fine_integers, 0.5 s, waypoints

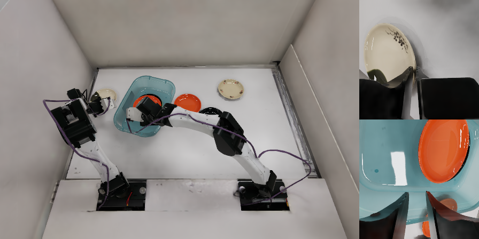R 331 180 88, 46 43 -78, 86 0 50, 28. L 431 459 30, 59 -44 -68, -80 -33 -49, 5. Camera -167 45 906, 51 1 -86, 0 -100 -1
33139,18015,8822,19297,21747,10164,2842,43082,45875,3020,-21988,17948,-12475,520

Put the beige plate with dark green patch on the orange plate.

33778,14480,15273,18752,21015,12075,2798,42657,45351,7868,-22054,17883,-12441,0
